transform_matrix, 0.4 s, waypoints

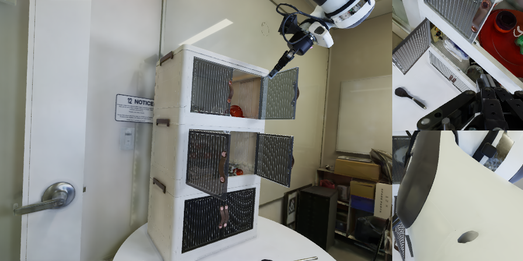R 589 -86 742, 56 30 -77, 63 -76 16, 0. Camera 143 555 536, 82 -57 -3, -57 -82 6
matrix: 0.538 0.633 0.557 0.589 0.578 -0.758 0.303 -0.086 0.614 0.159 -0.773 0.742; gripper: 0.000

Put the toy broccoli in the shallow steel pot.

matrix: 0.583 0.482 0.654 0.591 0.459 -0.860 0.225 -0.070 0.670 0.169 -0.723 0.731
